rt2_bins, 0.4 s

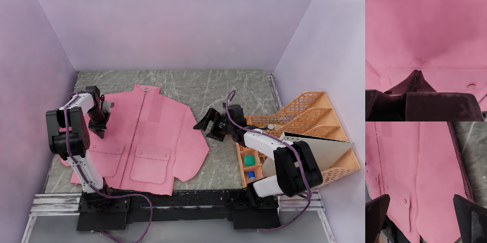R 291 -108 98, 52 60 -61, -6 -69 -72, 87. L 302 359 40, 1 -1 -100, -14 -99 0, 0. Camera -183 16 968, 51 -3 -86, -2 -100 2

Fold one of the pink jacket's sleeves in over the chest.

0 128 129 129 128 127 127 1 128 128 122 128 129 128 255
